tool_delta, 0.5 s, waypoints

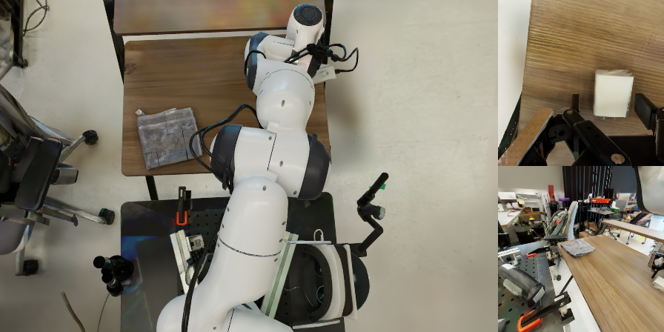R 128 1275 609, 0 100 0, -96 0 -27, 64. Camera 1297, -1 97 25, 100 1 0

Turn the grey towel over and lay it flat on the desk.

R500500449500500501501
